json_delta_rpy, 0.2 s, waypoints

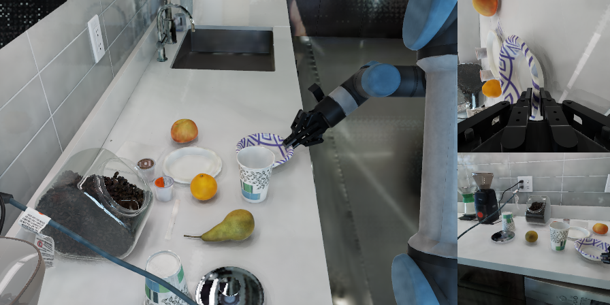R 428 -443 43, 67 48 -56, -46 -33 -83, 10. Camera 357 480 666, 21 -79 -58, -97 -26 0

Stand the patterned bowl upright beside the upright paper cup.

{"arm": {"position": {"x": -0.1, "y": 0.1, "z": -1.8}, "grip": 0.30}}
